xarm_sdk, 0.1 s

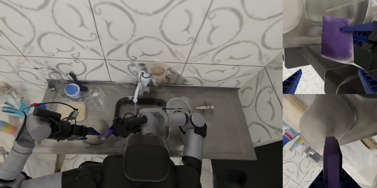R 241 172 216, 5 69 -72, -67 -51 -53, 17. L 190 251 294, 12 -53 -84, 13 -83 54, 94. Camera 0 1 1128, 48 0 -88, 4 -100 2
right.set_servo_cartesian([241.4, 172.0, 216.3, -143.5, 26.2, -34.7])
right.set_gripper_position(141)
left.set_servo_cartesian([189.6, 251.2, 293.5, 147.0, -1.8, 10.1])
left.set_gripper_position(770)

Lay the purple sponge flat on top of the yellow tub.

right.set_servo_cartesian([239.3, 176.8, 219.3, -142.6, 26.9, -34.3])
right.set_gripper_position(100)
left.set_servo_cartesian([190.7, 249.6, 296.4, 147.2, -1.2, 10.1])
left.set_gripper_position(773)
